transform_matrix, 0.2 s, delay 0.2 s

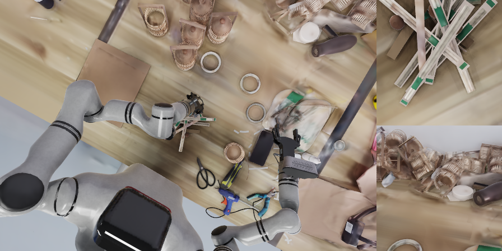R 429 -332 197, 79 20 -58, 25 -97 1, 66. L 359 6 135, 33 -21 -92, 51 86 -2, 24. Camera 295 20 961, -5 -3 -100, 50 -86 0
right matrix: 0.559 0.249 0.791 0.429 0.151 -0.968 0.198 -0.332 0.815 0.008 -0.579 0.197; gripper: 0.066
left matrix: -0.793 0.509 0.335 0.359 0.462 0.860 -0.215 0.006 -0.397 -0.015 -0.918 0.135; gripper: 0.024

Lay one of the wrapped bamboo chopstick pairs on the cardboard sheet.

left matrix: -0.635 0.733 0.246 0.348 0.698 0.680 -0.223 -0.055 -0.331 0.030 -0.943 0.129; gripper: 0.023
